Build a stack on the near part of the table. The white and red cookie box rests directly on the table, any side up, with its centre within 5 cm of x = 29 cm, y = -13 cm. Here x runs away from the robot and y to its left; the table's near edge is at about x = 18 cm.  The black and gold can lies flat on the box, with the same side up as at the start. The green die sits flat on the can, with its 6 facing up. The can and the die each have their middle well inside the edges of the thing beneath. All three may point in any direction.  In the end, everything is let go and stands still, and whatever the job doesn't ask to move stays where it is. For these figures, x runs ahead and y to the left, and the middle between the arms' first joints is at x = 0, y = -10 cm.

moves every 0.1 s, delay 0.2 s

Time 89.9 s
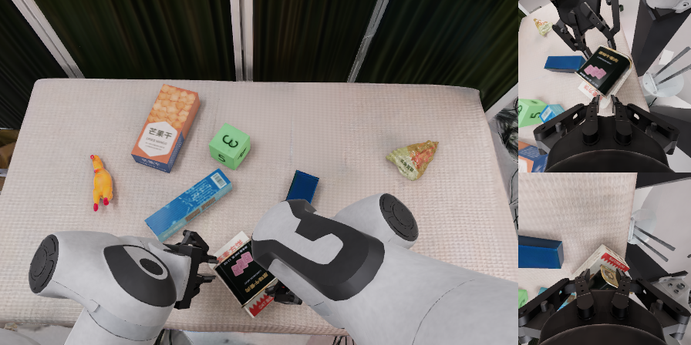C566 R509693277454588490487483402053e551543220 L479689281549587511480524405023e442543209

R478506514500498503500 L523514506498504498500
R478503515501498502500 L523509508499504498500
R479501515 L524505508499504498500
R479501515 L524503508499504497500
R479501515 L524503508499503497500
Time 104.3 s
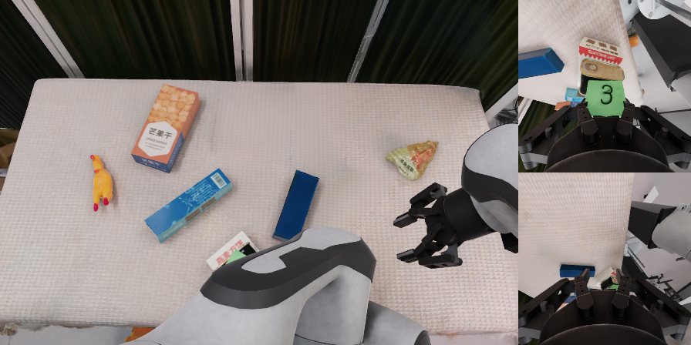C566 R564665288452587489490482402054e561543202 L496679273440572535448498415057e455546223

L505502511503502501490
L505503511503502501490
L504503509
L503503506
L502503503
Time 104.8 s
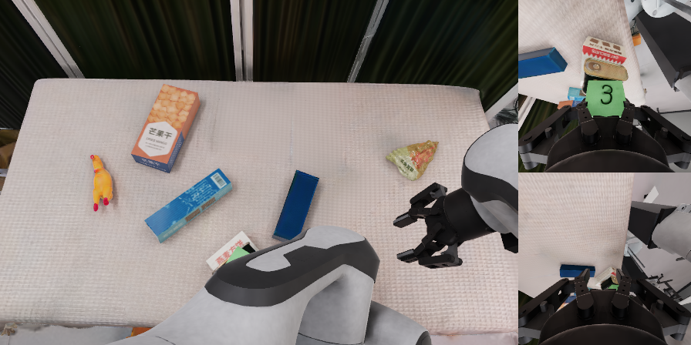C566 R564665288452587489490482402054e561543202 L497679275441571537447500415057e456547224

L501502501
hold
hold
L500500499500500500528
L500500499500500500528
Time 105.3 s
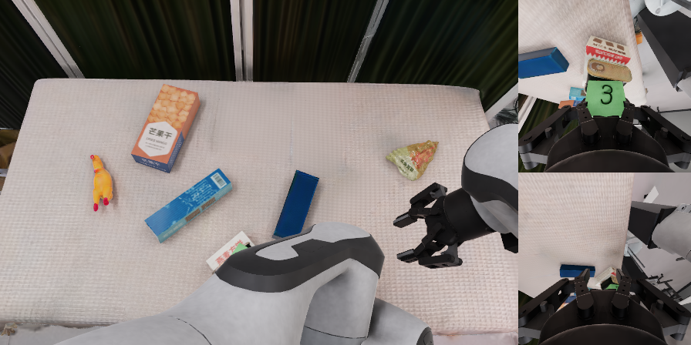C566 R564665288452587489490482402054e561543202 L497680277440571538447500415057e457548227

L500500499500500500528
L500500499500500500521
L500499499500500500509
L500498500
L500498500
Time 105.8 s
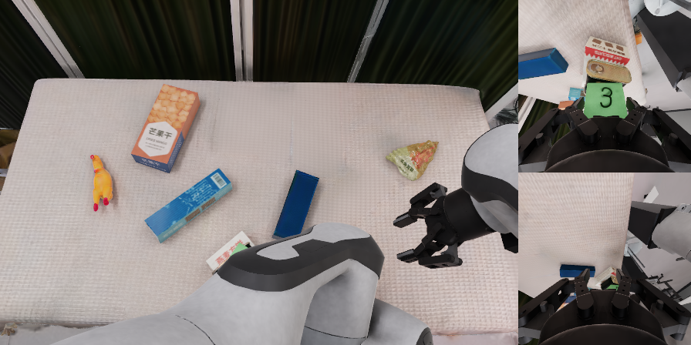C566 R564665288452587489490482402054e561543202 L497680276440571537447499415085e457548227

L500498500
L500498500
L499498500
L499498500
L499498500
L507488496
L515478492
L523464486
L527454480
L524444478
L520439480
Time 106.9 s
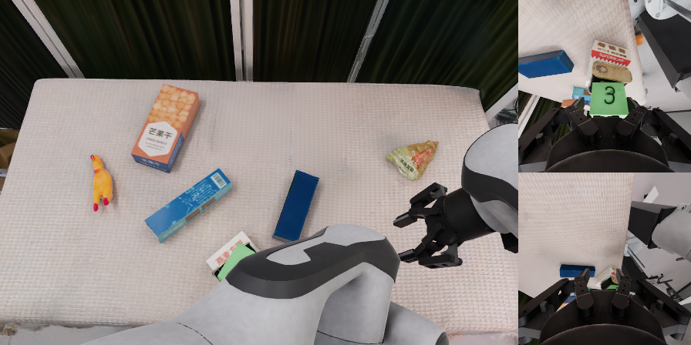C566 R564665288452587489490482402054e561543202 L502676275440571538447501415085e457547226

L514437482
L510437484
L507442484
L506447484
L502464486497500500500
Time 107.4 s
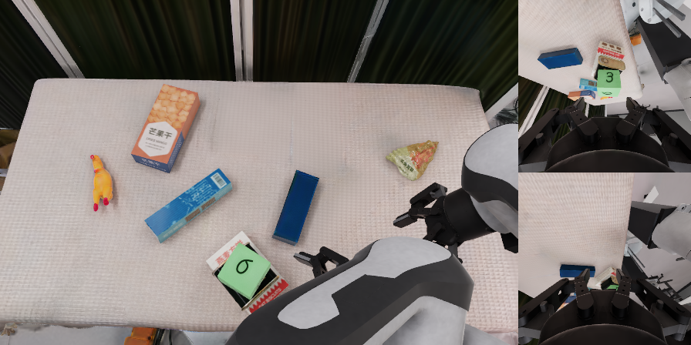C566 R564665288452587489490482402054e561543202 L511655271440570540447502415085e454545216

L499480488496500500500
L496492489496500501500
L494498489495500501500
L494499489495500501500
L494499489495500501500
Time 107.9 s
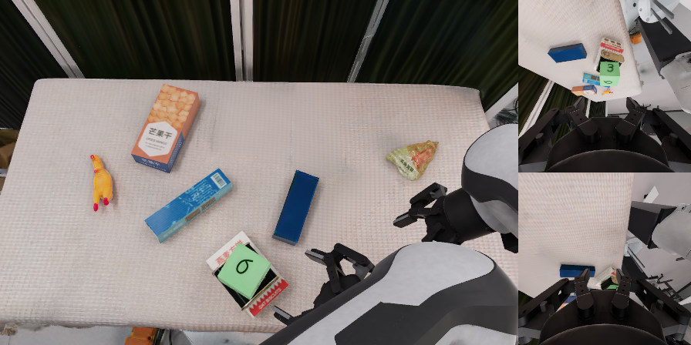C566 R564665288452587489490482402054e561543202 L514645270441570541446504416085e451544210

L495498492497500501500
L496497495
L496497498
L497498500
L497500501
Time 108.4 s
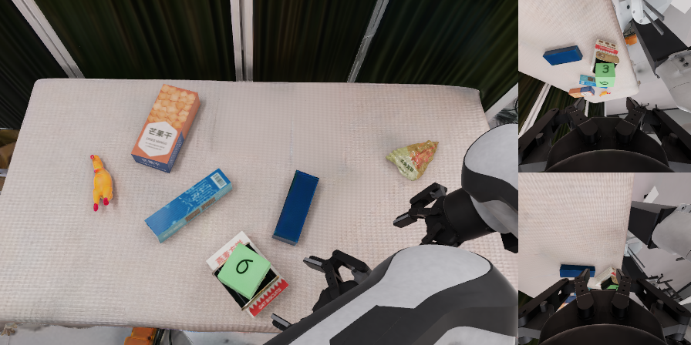C566 R564665288452587489490482402054e561543202 L513645267440571538446500416085e450544209

L497501501
L499502501
L500502500
L502502500
L502501500
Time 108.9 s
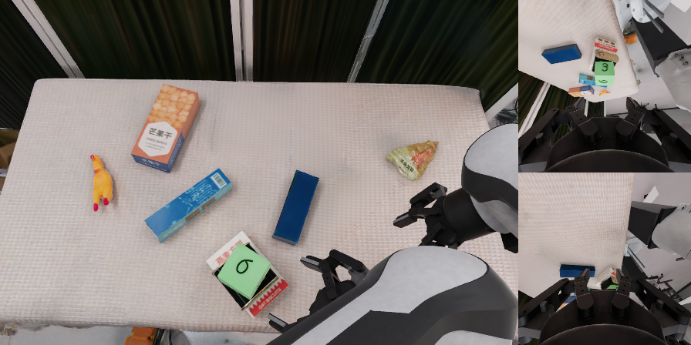C566 R564665288452587489490482402054e561543202 L512644267440570538447500415085e450544208

L502501501
L502501501
L502501501
L502501501
L502501501
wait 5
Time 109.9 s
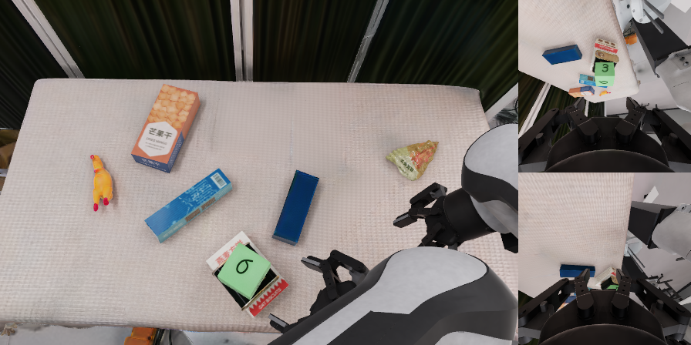C566 R564665288452587489490482402054e561543202 L512644267440571538446500416085e450544208

hold
hold
hold
hold
hold
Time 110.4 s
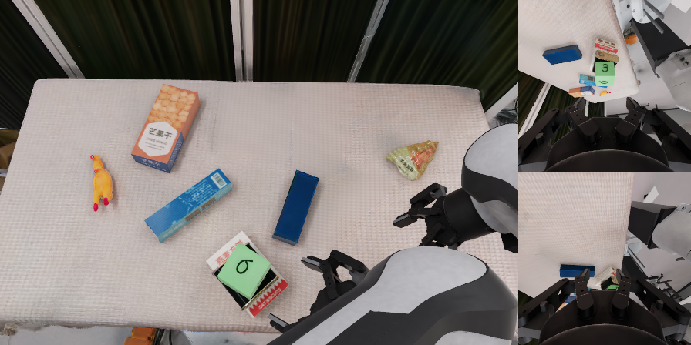C566 R564665288452587489490482402054e561543202 L512644267440571538446500416085e450544208

hold
hold
hold
hold
hold
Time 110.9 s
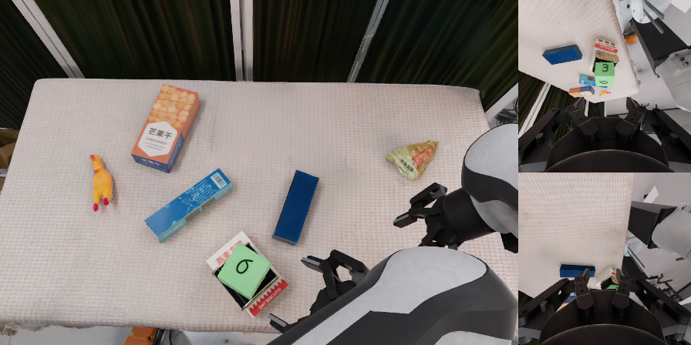C566 R564665288452587489490482402054e561543202 L512644267440571538446500416085e450544208

done
